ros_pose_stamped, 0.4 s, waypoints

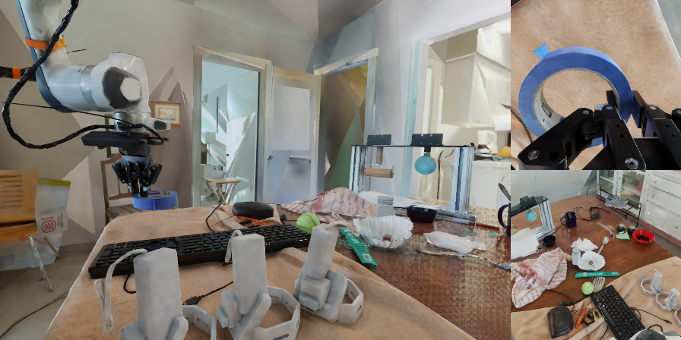R 395 324 104, 13 12 -98, -60 80 2, 20. Camera 173 -392 228, 66 75 -7, 75 -66 3
pose: {position: {x: 0.3946, y: 0.3238, z: 0.1039}, orientation: {x: -0.314, y: 0.945, z: 0.038, w: 0.080}}
gripper: {position: 0.0202}

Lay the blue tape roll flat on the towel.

pose: {position: {x: 0.3628, y: 0.3536, z: 0.0712}, orientation: {x: -0.323, y: 0.942, z: 0.031, w: 0.083}}
gripper: {position: 0.0000}
